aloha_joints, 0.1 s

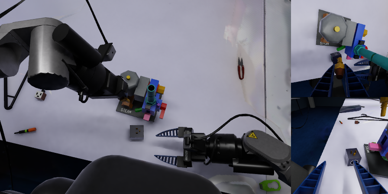R joints -41 -77 67 -114 24 -39 -23, 229 -43 96, -12 94 -33, 99 13 0, 61. L joints -89 80 -61 -124 106 71 14, 330 104 212, 14 -35 -93, 13 -92 37, 22. Camera 127 -17 776, 36 8 -93, 22 -98 0
[-1.556, 1.394, -1.064, -2.158, 1.856, 1.247, 0.248, 0.21, -0.714, -1.350, 1.178, -1.998, 0.423, -0.684, -0.400, 0.60]

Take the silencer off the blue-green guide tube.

[-1.391, 1.507, -1.086, -2.243, 1.785, 1.050, 0.385, 0.00, -0.721, -1.316, 1.189, -1.950, 0.438, -0.719, -0.410, 0.61]
